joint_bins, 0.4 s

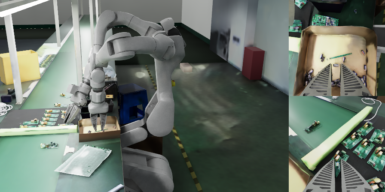R joints 33 -15 -153 -112 128 9 -15, 291 43 31, 44 43 -79, 69 -72 0, 16. L joints -34 58 134 -135 -76 56 -10, 102 157 37, 4 -17 -99, -98 -21 0, 26. Base. Camera -54 1752 802, -5 -94 -34, -100 6 0

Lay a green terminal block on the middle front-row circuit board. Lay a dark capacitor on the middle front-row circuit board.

157 118 133 111 143 112 131 34 128 128 128 128 128 128 128 58 128 128 128
